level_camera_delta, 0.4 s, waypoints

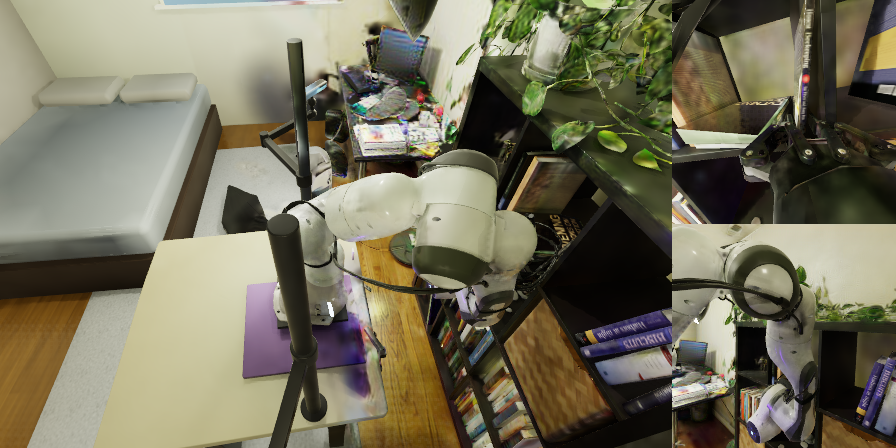R 602 778 572, 98 0 18, 18 17 -97, 33. Camera 1156, 0 72 69, 100 0 0

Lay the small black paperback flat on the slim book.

R498499501500500500499
